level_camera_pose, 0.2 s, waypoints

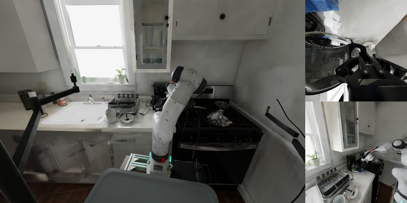R 11 567 1184, -85 51 12, -20 -10 -98, 22. Camera 705, 0 39 92, 100 0 0
R503642546415551512480490402022

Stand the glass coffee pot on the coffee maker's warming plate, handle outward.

R506643558414550515478491403000
